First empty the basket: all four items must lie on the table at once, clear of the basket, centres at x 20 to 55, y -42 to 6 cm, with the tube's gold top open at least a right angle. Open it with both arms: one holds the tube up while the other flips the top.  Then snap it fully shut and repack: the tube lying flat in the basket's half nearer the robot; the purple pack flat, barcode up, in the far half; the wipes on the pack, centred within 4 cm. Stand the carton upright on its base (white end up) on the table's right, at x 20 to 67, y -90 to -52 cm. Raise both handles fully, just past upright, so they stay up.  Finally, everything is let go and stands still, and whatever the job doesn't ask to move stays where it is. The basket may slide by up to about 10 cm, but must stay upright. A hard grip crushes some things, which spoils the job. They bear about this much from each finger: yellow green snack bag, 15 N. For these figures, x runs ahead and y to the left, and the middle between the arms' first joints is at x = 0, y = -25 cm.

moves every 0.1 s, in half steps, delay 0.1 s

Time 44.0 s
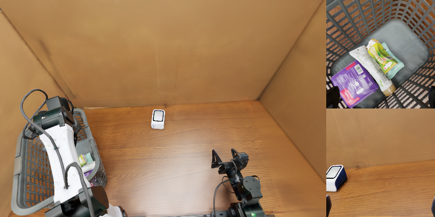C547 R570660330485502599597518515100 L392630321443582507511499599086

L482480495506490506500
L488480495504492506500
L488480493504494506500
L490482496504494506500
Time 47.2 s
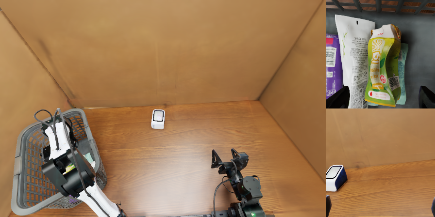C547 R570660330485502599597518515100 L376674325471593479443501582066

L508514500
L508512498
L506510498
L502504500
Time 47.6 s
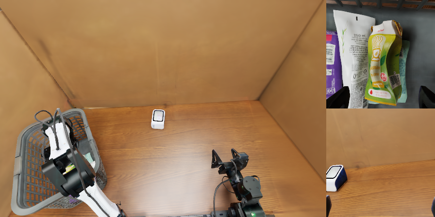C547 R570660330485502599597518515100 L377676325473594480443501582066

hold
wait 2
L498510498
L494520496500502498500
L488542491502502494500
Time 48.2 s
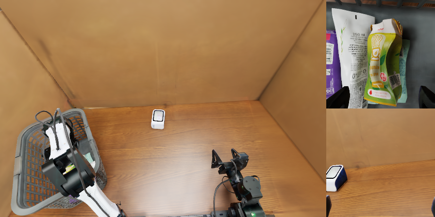C547 R570660330485502599597518515100 L377677325473594480442501582066

L483560487504504490500
L483572483503508488500
L487576483501510488500
L493564488498510490500
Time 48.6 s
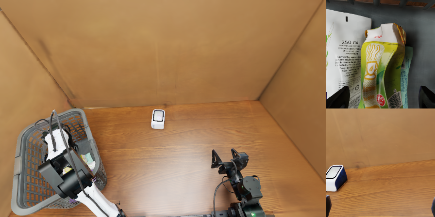C547 R570660330485502599597518515100 L373687323475595483441499581066

L496552492498508492500
L498532496498508496500
L500522496498506496500
L502514494498506496495
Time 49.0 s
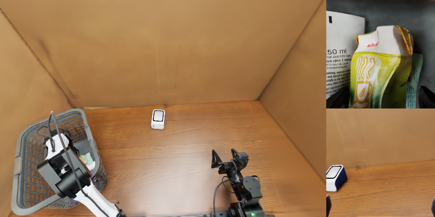C547 R570660330485502599597518515100 L372694322477596484443500582066

L502512494498504496495
L504508496496504498495
L502506498498504498495
L502506498498504498495
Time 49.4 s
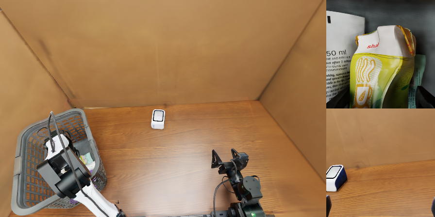C547 R570660330485502599597518515100 L372695322478596484443500582059

L502504498498504498495
L502504498498504498495
L502502498498502498495
L502502500498502500495
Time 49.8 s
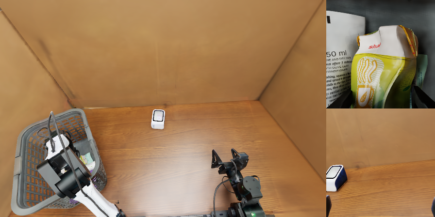C547 R570660330485502599597518515100 L372696322478596484444501583052

L500500500500500500495
hold
hold
hold
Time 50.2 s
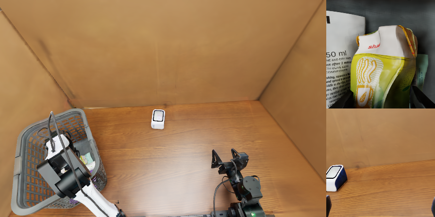C547 R570660330485502599597518515100 L372696322478596484444501583049

L500500500500500500508
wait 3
L500486500
L500474500
L502438506502504502500
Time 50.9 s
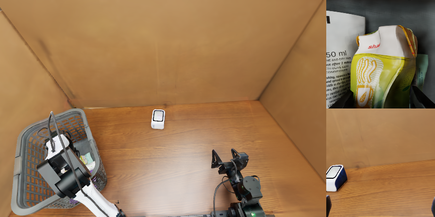C547 R570660330485502599597518515100 L372696321479596484444502583049

L501400512506506504500
L509366526515520513500
L518340537527534519500
L524316533533542524500
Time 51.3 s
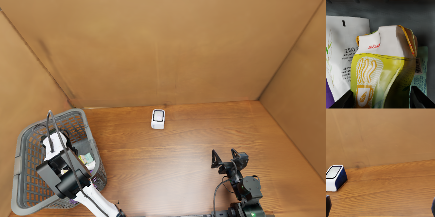C547 R570660330485502599597518515100 L375688320481597482448506585049

L531306529533548524500
L529310517531548521500
L530318509529550519500
L532320506527550519500
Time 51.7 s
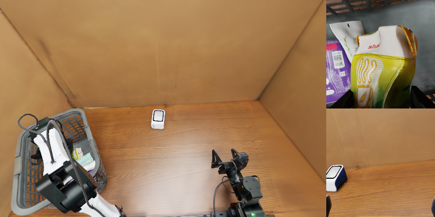C547 R570660330485502599597518515100 L379663321473596499467492594049

L532320504529550519500
L542324506531554525500
L552332504535558532500
L570356505527564529500
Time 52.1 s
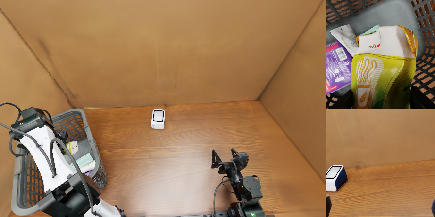C547 R570660330485502599597518515100 L384641322469594516492480598049

L584376508519568525500
L591406516511568523500
L599426527507570522500
L603442525505570522500
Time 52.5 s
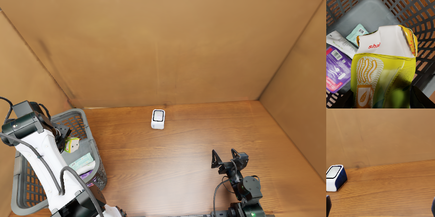C547 R570660330485502599597518515100 L395628323468590531524476594049

L603446521505568522500
L607454517507566524500
L607466517509566526500
L605474517507564524500
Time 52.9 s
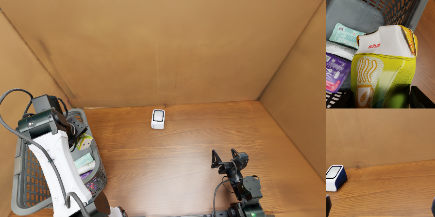C547 R570660330485502599597518515100 L411624328474587541557480580049

L601476515503562522500
L603480517501562522500
L603484517499560520500
L611494517493558518500
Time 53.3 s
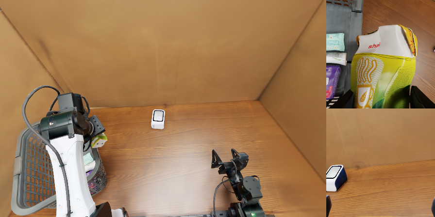C547 R570660330485502599597518515100 L428624333483586547582486555049

L617502518489556518500
L619520522485548515500
L615530527483538513500
L609540527492524510500
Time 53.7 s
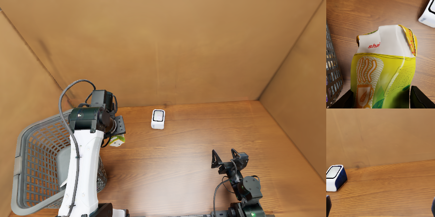C547 R570660330485502599597518515100 L450629337492590542597496526049

L605548527500512506500
L599558525
L597568523504492502500
L595572523502490502500
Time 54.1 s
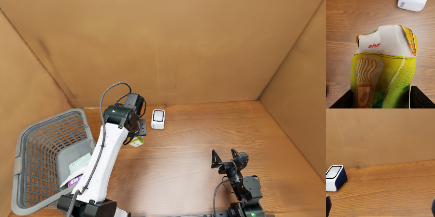C547 R570660330485502599597518515100 L469640342495592539599500512049

L595574525502488500500
L595572525504488500500
L597572525504488500500
L599572525504490500500
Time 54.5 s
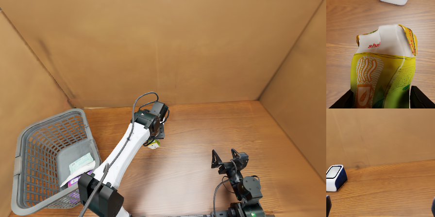C547 R570660330485502599597518515100 L487655347494593538599501512049

L599572527504490500500
L599574527504490500500
L601570529504490498500
L605562533506492496500
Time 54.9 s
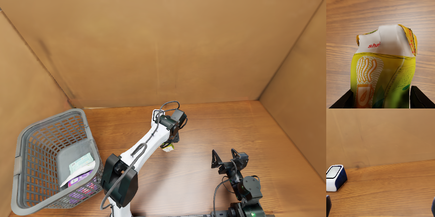C547 R570660330485502599597518515100 L504672350492594534599503513049

L612550539510492494500
L614546541512494493500
L616550542512494493500
L594560535510494494500
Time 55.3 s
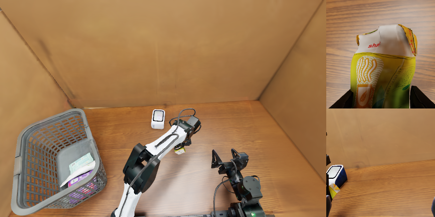C547 R570660330485502599597518515100 L520687355491594533599505513049

L579570530510494494500
L547566520510494494500
L529560517512494495500
L514538509510494496500
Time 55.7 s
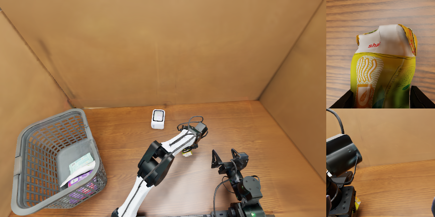C547 R570660330485502599597518515100 L531703358493594534599502514049

L504534498504496502500
L504522496
L502524496
L502524496
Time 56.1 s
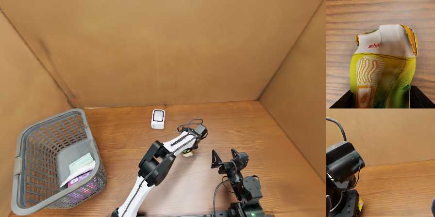C547 R570660330485502599597518515100 L532706359494593537599501514049

L502522494
L500518494
L500514494
L500512494
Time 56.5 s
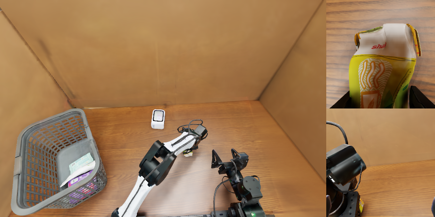C547 R570660330485502599597518515100 L532708359494593536599501514048

L502508494
L502506496
L504502498
L504498498
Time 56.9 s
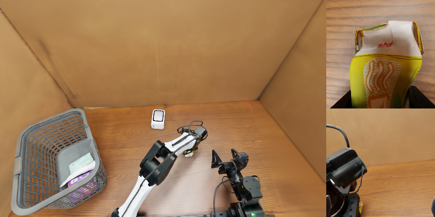C547 R570660330485502599597518515100 L531709359492593536599502516048

L504498498
L504498498
L504498500
hold
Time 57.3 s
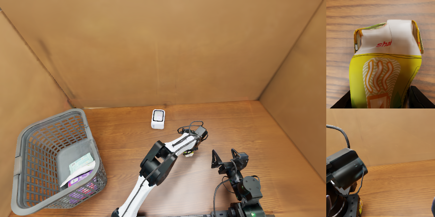C547 R570660330485502599597518515100 L532709359492593536599502516048

hold
hold
L502498502502500498514
L502496502500500498510
L500494498
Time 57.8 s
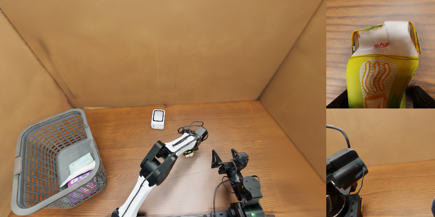C547 R570660330485502599597518515100 L532709359492593537599502516057

L500492498
L500478500
L500464500
L500428502
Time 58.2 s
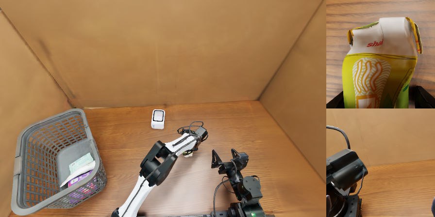C547 R570660330485502599597518515100 L531710358491593535599504516058

L504392508506500494500
L484360507511500488500
L462338504515500485500
L430330495517500485500
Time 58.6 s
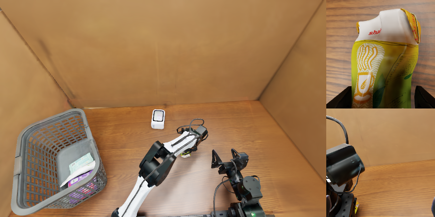C547 R570660330485502599597518515100 L528703355488594532599507515058

L403348485512500491500
L385374479508502496500
L385388475506504498500
L387390469506504496500
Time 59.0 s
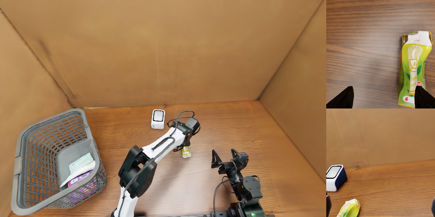C547 R570660330485502599597518515100 L514682352491593536598503517058

L389386469506506496500
L387386469508506496500
L389388469508506496500
L390392465506506496500
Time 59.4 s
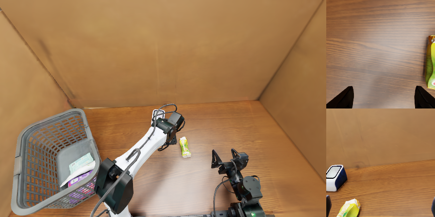C547 R570660330485502599597518515100 L496667347491592537598503518058

L392396463506508496500
L392396463508508496500
L394392465510510496500
L395386467512508497500
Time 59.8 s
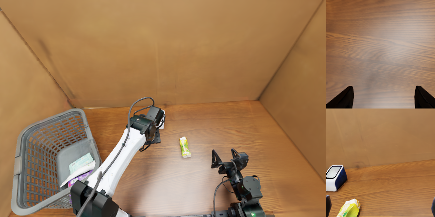C547 R570660330485502599597518515100 L476654340490593535598503519058

L397380469514508495500
L395386467518500495500
L392394463518494493500
L388410459518480493500
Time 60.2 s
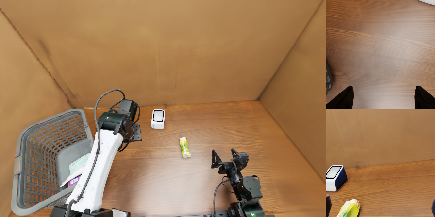C547 R570660330485502599597518515100 L457641335489593536597502524058

L386420457520470491500
L392434455523462489500
L400444455523456489500
L412452458523452489500
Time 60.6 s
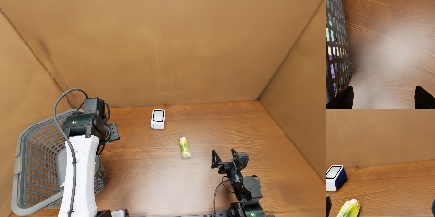C547 R570660330485502599597518515100 L436633330485592537589497545058

L418458460521450489500
L420462460521446489500
L420464462522444491500
L422466464522442491500
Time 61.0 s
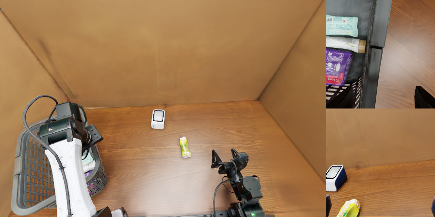C547 R570660330485502599597518515100 L420632324479591535572490569058

L419468468522440491500
L421474472520440491500
L421484478517440489500
L429496481515440487500
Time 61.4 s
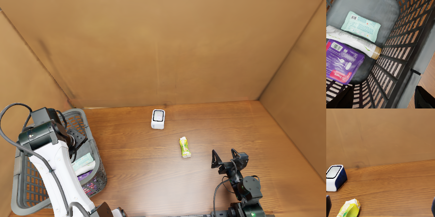C547 R570660330485502599597518515100 L406632318473591532546483587058

L433504483513438487500
L443516485511438486500
L449526488507436484500
L458544490503436482500
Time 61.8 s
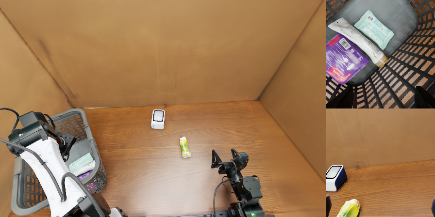C547 R570660330485502599597518515100 L396637316473593525516479596058

L464562492497436478500
L476582493493436474500
L482592495489438471500
L488598495487438471500
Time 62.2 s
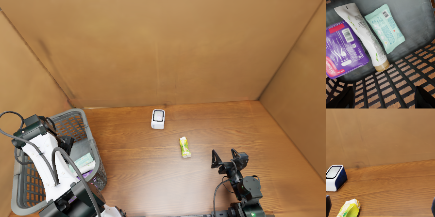C547 R570660330485502599597518515100 L392649317481597514484483597058

L488598497489438473500
L490602498489442475500
L492604500489444475500
L496592498495458482500
